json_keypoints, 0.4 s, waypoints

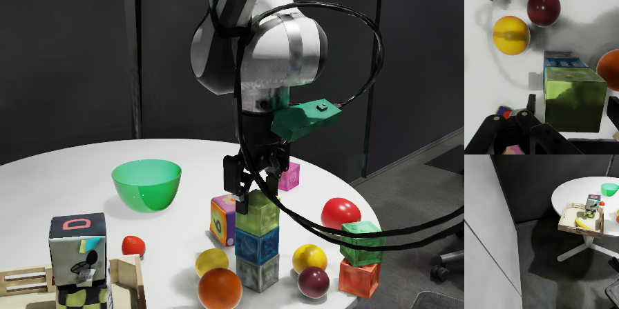R 459 -274 150, 0 0 -100, 18 98 0, 75. Camera 56 496 568, 47 -81 -36, -86 -51 0
{"arm": {"points": [458.9, -273.8, 270.3, 450.6, -320.8, 150.3, 468.1, -227.0, 150.3]}}

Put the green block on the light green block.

{"arm": {"points": [456.4, -274.4, 313.7, 447.6, -321.7, 193.8, 465.8, -227.4, 193.7]}}
